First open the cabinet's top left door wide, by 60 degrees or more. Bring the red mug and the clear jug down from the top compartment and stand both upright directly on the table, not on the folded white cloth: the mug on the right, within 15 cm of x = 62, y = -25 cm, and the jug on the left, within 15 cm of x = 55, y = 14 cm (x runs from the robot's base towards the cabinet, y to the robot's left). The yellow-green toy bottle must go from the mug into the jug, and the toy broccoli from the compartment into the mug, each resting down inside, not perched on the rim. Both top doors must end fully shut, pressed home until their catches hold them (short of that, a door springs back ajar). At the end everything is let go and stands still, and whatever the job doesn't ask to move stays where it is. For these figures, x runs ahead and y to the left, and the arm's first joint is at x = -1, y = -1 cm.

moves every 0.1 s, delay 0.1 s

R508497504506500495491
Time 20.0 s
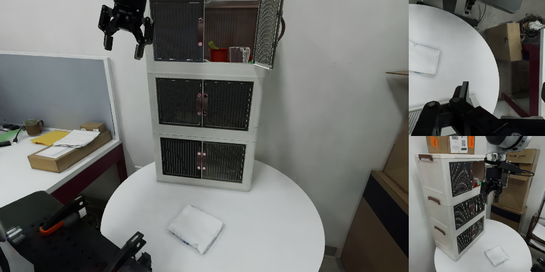C524 R443504395476597493406479528087e415419289

R515494508512499490491
R522490510517499486483
R524488507519499483491
R525485505521498482483
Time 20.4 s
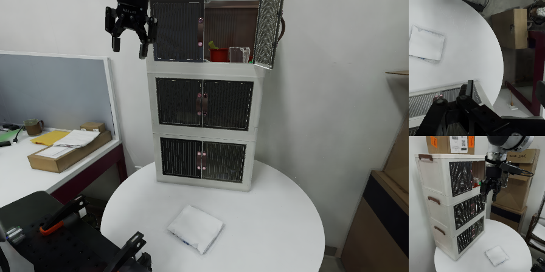C524 R448503400486599506405485526068e414419286

R526484505521498482492
R529483508522498483486
R532482511522499483494
R535480515522499485490
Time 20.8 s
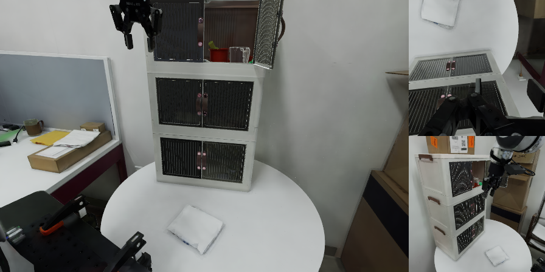C524 R456497405501596528403494523053e410421278

R536478517521499487500
R530482513516499490500
R529481515516499493500
R530480520516499494500
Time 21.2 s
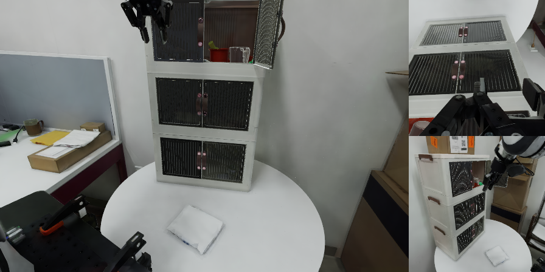C524 R464492410511589544403500523049e409421275

R529479522517499495500
R529478526517499496500
R529479530517498497500
R528479531516498497500
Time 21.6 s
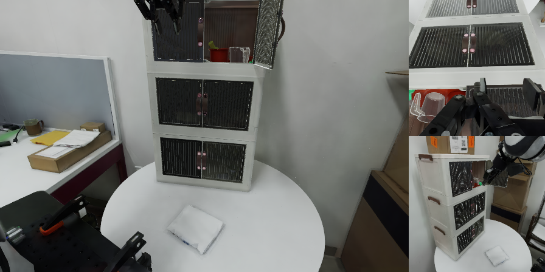C524 R473486416515580558403502523049e411421275

R523484525512499498500
R521484524510499498500
R518484523509499498500
R517484522509498498500
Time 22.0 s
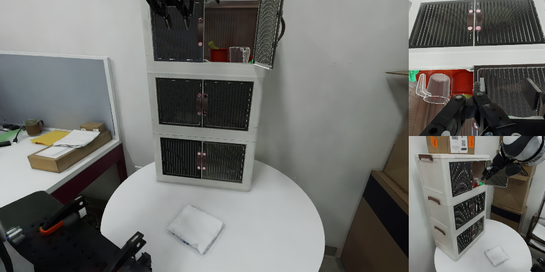C524 R480481423517571568403501523049e416420278

R516486520508499499500
R515487518507499499500
R513489516505499498500
R512489515505499498500
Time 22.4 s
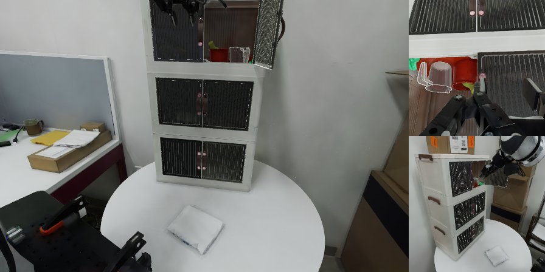C524 R483479426517566573403500523049e419420280

R511490514505499498500
R511490513505499499500
R511490513504499499500
R509492511503500499500
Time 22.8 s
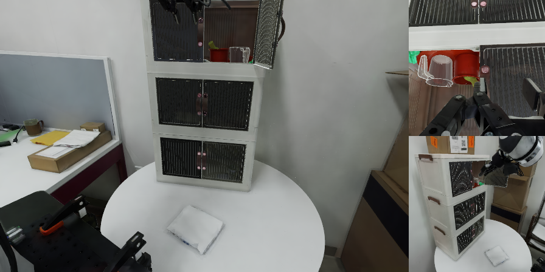C524 R485477428517564575402499522049e420420281

R507493509
R506494508
R505495507
R505495507
